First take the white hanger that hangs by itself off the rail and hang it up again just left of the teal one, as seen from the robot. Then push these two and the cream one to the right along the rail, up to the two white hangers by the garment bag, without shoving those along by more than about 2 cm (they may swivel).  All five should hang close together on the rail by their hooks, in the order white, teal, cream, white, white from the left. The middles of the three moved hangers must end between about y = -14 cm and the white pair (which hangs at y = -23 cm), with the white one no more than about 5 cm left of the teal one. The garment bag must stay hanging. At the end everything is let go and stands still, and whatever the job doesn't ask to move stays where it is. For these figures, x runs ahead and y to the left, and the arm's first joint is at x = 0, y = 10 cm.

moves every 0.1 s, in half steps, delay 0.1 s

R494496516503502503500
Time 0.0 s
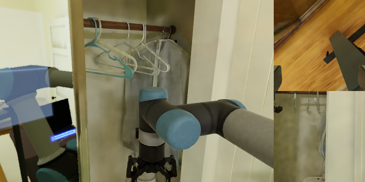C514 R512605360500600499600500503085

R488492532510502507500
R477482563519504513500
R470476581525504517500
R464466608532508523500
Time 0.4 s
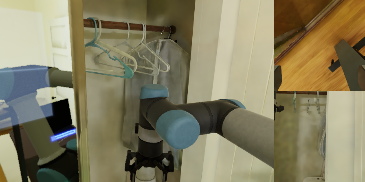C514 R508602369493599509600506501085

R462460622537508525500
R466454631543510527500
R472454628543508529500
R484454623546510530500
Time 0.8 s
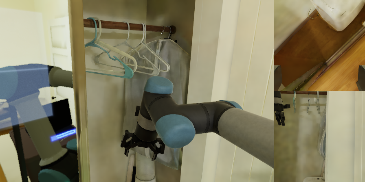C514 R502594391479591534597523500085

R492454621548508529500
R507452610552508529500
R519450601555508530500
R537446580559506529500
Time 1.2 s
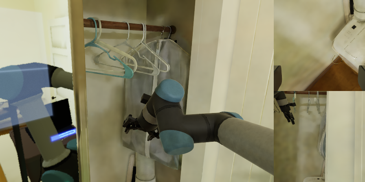C514 R502584412465570563591540506085

R546444565560506528500
R555436535564502522500
R555428515565502519500
R550410493564498511500
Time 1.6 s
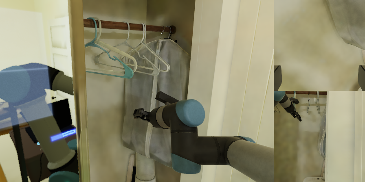C514 R511571420459533585585548523085

R542398486562496506500
R529382483558492498500
R523374483554492494500
R513364485548490490500
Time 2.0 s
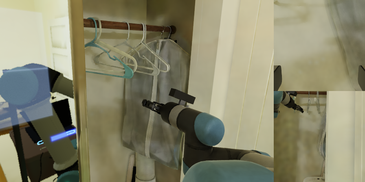C514 R517550417455500589583536542085

R507358486547490488500
R499354487544488485500
R495354489541490484500
R493372488533490485500
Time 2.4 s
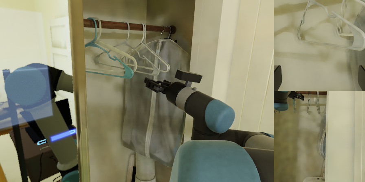C514 R517524415448479583582515555085

R493388488529492487500
R494424492520494491500
R495444493515496494500
R499476498
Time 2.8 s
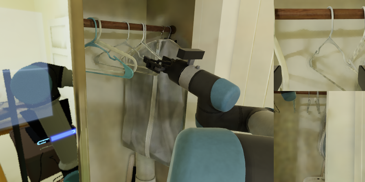C514 R515508413443471577580500560085

R500490500
R502502504
R501502502
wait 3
R493496514497498497500
R486490528496496495500
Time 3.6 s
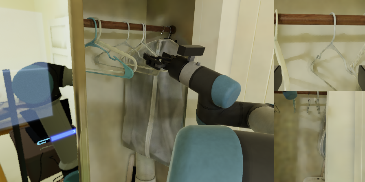C514 R515506413442471576580499560085

R474478555491492489500
R466472572488488488500
R456466589482486484500
R454466595482486484500
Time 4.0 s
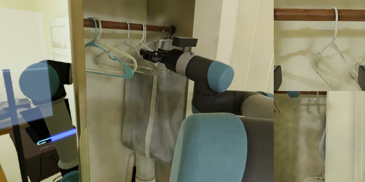C514 R510501425436480574576499565085

R453464597481486482500
R454462599484484483500
R453462597484484483500
R453462597484484483500
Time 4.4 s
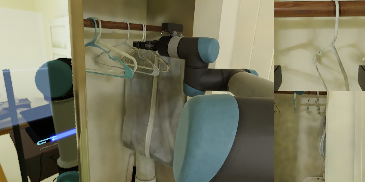C514 R502495443428496569569499572085

R456466589484486483500
R458468584484486483500
R468478562488490488500
R476484545491492491500
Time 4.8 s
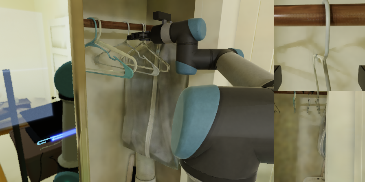C514 R495489458423510563563499577085

R487494521
R493496510
hold
hold
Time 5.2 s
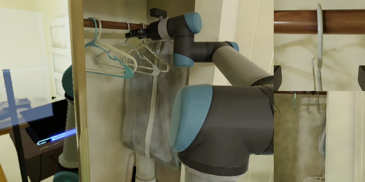C514 R494488460422512562562500578085

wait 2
R489510509497500497460
R478518519495500493460
R467524525494500492460
R466526528494500492460
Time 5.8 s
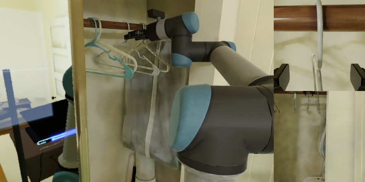C514 R491490463423516561562500578054

R473522523495500493460
R479518518496500495460
R488508507497500497472
R493504505497500499487
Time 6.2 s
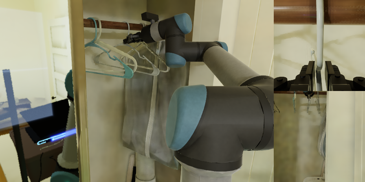C514 R487493466423520561562500579006

R499502503500500500494
R499502503500500500494
R499502503500500500494
hold
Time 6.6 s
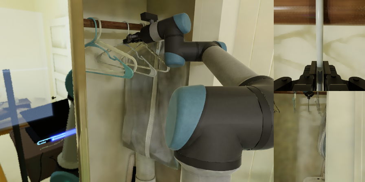C514 R487493466423521561562500579006

R501486502
R500470500500502500494
R500458500
R502458499500504500494
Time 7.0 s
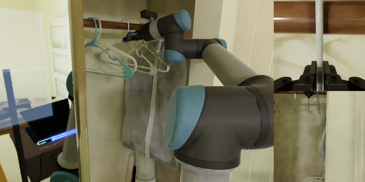C514 R486489466424520561563500578006

R512464488
R522468475500504500494
R539478454500504500494
R553480442
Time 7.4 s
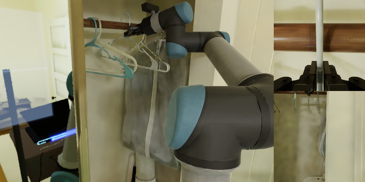C514 R489484463425521563564500577006

R553486442500504500494
R545486449
R524492470
R512494484
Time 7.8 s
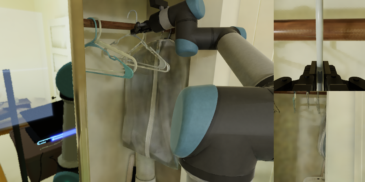C514 R497483455426521564565501576006

R502494495
R502494495
R502494495
R501496497
hold
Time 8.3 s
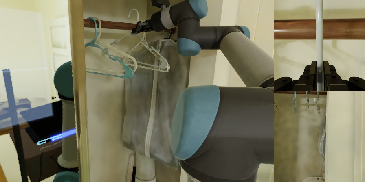C514 R498482454426521564565500576006

hold
R501522493
R501544488501502502494
R505586476503504503494
R506610469503504503494
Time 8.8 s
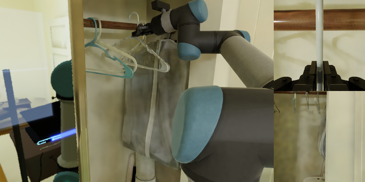C514 R498489453426520565566500575006

R507644462504504505494
R506654464504502505494
R503668472505500507494
R500668480507498506494
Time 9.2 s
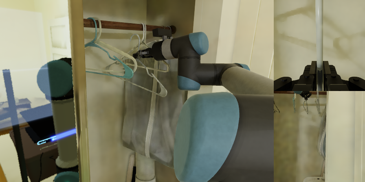C514 R499516446427516566567500574006

R495674489506496508494
R494676492506494508494
R473670479504492509494
R457662462505490507494
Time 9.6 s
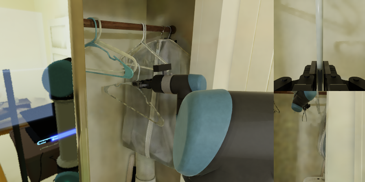C514 R498547444424509564565499576006

R417622427502490505494
R395588406502488504494
R372540384499488503494
R369518381500488500494
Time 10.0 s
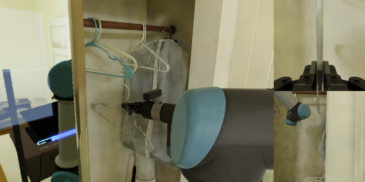C514 R481565429420506559559500581006

R370478380497488499494
R377456384497488499494
R413400412496492495494
R442364438497494493494
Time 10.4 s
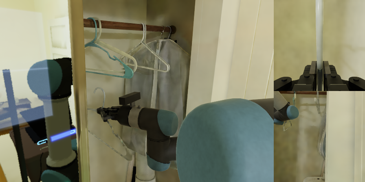C514 R459558409416508553554500584006

R480328470496498491494
R493326484494498492494
R507324501494500492494
R507328510494500492494
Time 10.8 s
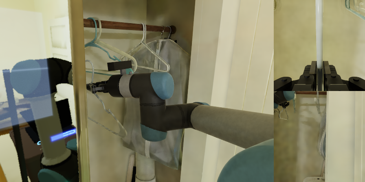C514 R457527405416515552553500585006

R510336526497500493494
R509342535497500493494
R511358545498500495494
R511372545496500495494
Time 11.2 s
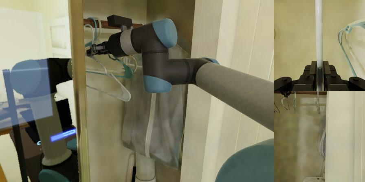C514 R459498410417520552553500585006

R508408538
R504434529498500496494
R501472517
R500490509
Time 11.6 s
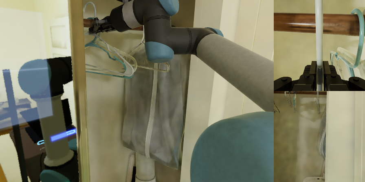C514 R460484415417522552553499585006

R500504504
R500502504
hold
R499502503
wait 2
R481502511
R461502521
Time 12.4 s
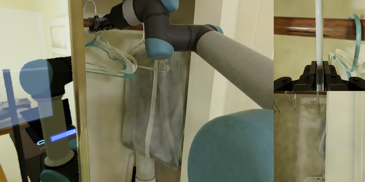C514 R460484416417522552553499585006

R440502537
R436502544
R445512540
R456520530
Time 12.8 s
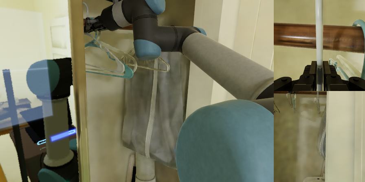C514 R450485424417522552553500585006

R477534517
R487542510
R500544504
R501536502
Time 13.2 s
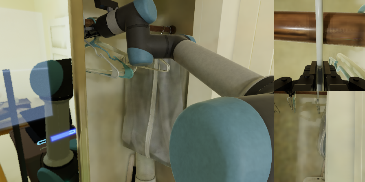C514 R447492426417522552553500585006

R501518497
R501506497
hold
hold
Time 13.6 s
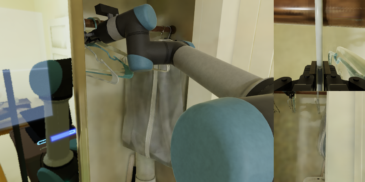C514 R447494426417522552553500585006

R500498496
R500498496
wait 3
R497500499500500500515
R497502497500500500515
R513500485501502502515
R535498476502502504505
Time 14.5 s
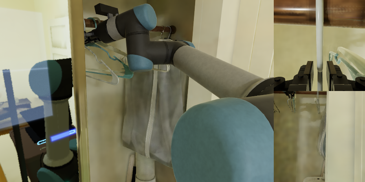C514 R447495426417522552553500585021

R558496459502504505500
R569496452503506507500
R538498442507512510500
R504498439510516513500
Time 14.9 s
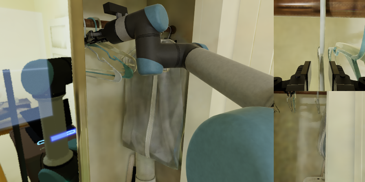C514 R457494417418517555556500583021

R455502467510514513500
R436502500507512510500
R421504533505508507500
R421504544505508507500
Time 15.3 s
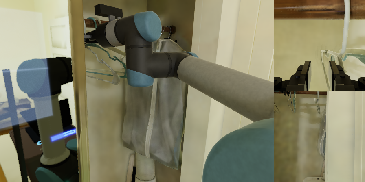C514 R447494415422508563563500578021

R432504543504506505500
R444504536502506504500
R470502520
R485504511
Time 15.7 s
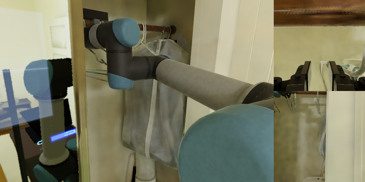C514 R437494421425505566566500575021

R497502503
R497502503
R497504503
R497504503
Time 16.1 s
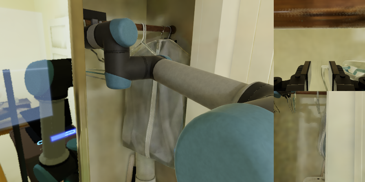C514 R437494421425505566566500575021

hold
hold
hold
hold
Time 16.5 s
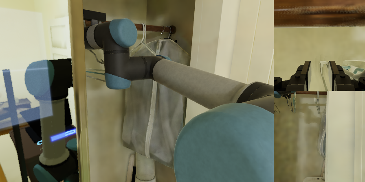C514 R437494421425505566566500575021

hold
hold
hold
hold
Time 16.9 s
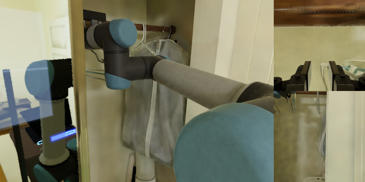C514 R437494421425505565566500575021

hold
hold
R512500512
R524500524500504500500
R541498543500508500500
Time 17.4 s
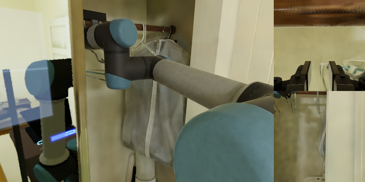C514 R439494423425505566566500575021

R549498551500512500500
R558498562500512500500
R561498565500512500500
R563498568500512500500
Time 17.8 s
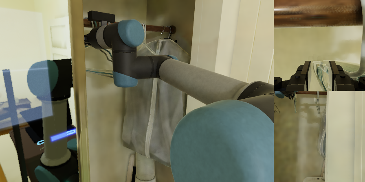C514 R447494433430505571571500571021

R565498568500512500500
R565498568500512500500
R566498569500512500500
R563498568500512500500
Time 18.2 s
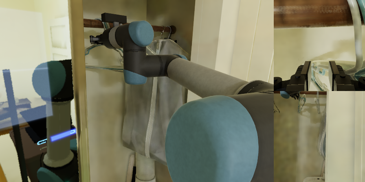C514 R458494444435505576576500565021

R566498569500512500500
R565498568500512500500
R566498569500514500500
R565498568500514500500
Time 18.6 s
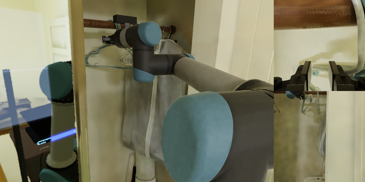C514 R469493456441505580580500560021

R565498568500514500500
R567498567500512500500
R565500568500512500500
R561500563500510500500
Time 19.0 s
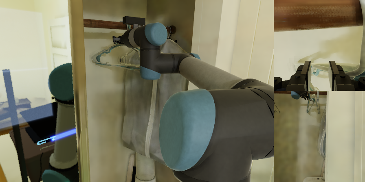C514 R480493468447505585585500553021

R556500558500510500500
R548498549500510500500
R544498544500508500500
R536500537500506500500
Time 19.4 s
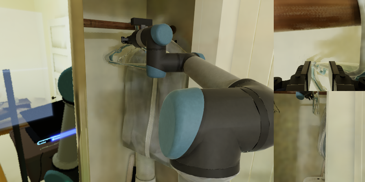C514 R488492476452505587588500548021

R534500533500506500500
R527500525
R525500522500506500500
R510502507
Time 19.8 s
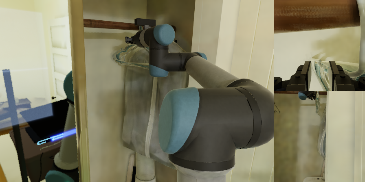C514 R493492481454505589589500546021

R498502496
R490500487
R488498483
R492496486
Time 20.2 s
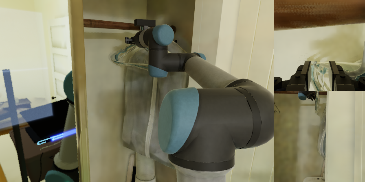C514 R492493480455505589589500545021

R496496491
R503496497
R503496497
R503496497
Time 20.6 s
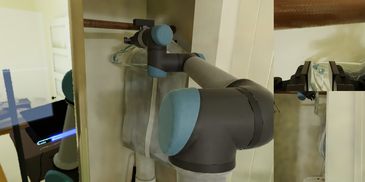C514 R491493480455505589589500545021

R501496497
hold
hold
hold
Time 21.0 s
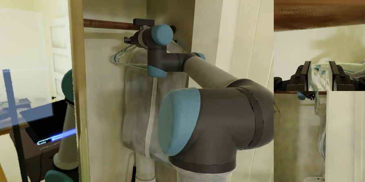C514 R491493479455505589589500545021

hold
R496500480500500500540
R489502461500500500540
R487502425503500501540
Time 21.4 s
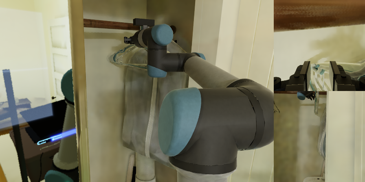C514 R490493476455505589589500545035

R487502407503500501540
R508504389511502504539
R529506389516504506527
R551508388522506510516
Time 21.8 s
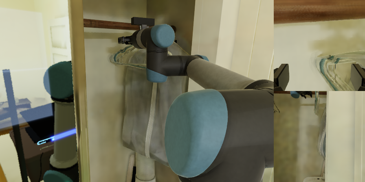C514 R491494459456499590590500544081

R557508392522508510500
R558510398522508510500
R554510404521506508500
R542506427517504508500
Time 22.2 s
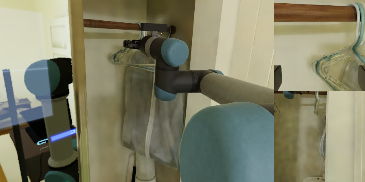C514 R501495440461484591592499540085

R529504448511502506500
R514504478
R508504492
hold
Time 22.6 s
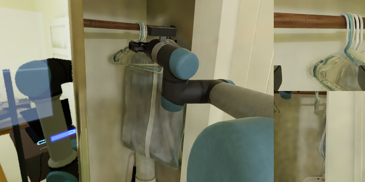C514 R505495433462479590592500539085

hold
hold
hold
hold
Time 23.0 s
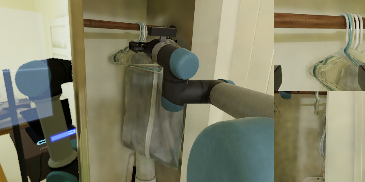C514 R505495433462479590592500539085

hold
hold
hold
hold
